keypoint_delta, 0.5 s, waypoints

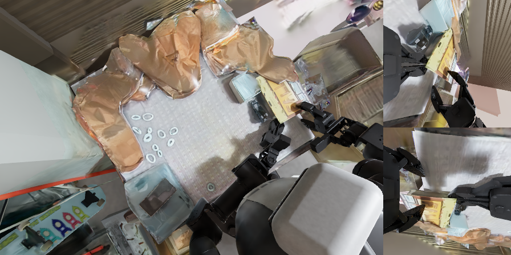R 485 987 175, -39 79 47, -50 -61 61, 90. L 399 993 140, 44 42 79, 88 -1 -48, 0. Camera 1021, -1 99 10, 100 1 0

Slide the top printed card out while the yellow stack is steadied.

R507494489470477536502483500 L500500500500500500500500500
